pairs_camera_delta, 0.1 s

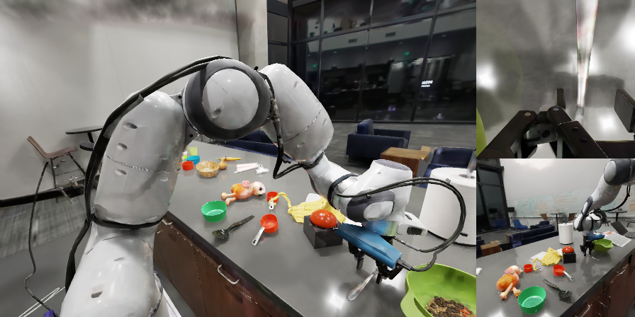R 385 335 560, 7 94 33, -50 -25 83, 51. Camera 543, -8 -94 -33

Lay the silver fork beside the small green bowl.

position x=-2 y=-1 z=-1 rotation rx=+0.0 ry=-0.1 rz=+0.0 grip=-40
